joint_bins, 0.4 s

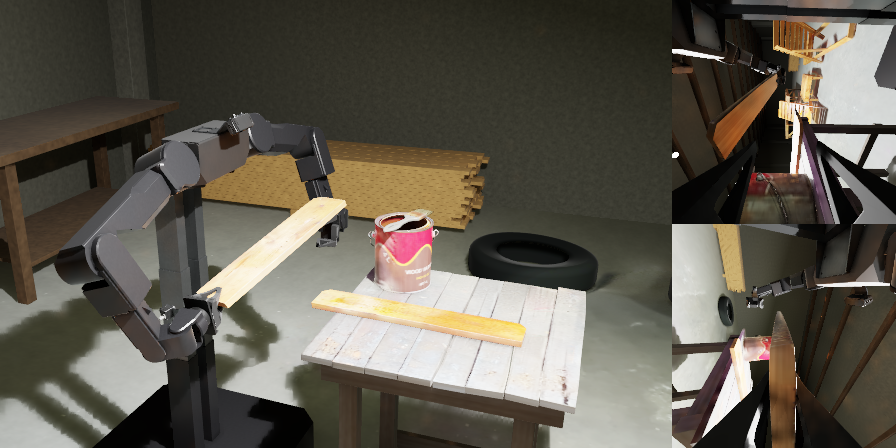R joints -28 75 99 -95 24 -74 -60, 281 -266 147, -1 98 21, -6 -21 98, 20. L joints 21 -75 -90 80 -14 68 76, 287 343 84, -1 -100 -1, -2 1 -100, 68. Torso joints 60. Base. Camera 1117 -1585 888, -35 87 -34, 93 37 0

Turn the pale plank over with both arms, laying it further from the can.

117 122 128 138 134 147 116 0 142 128 130 131 132 113 163 177 128 128 128 128
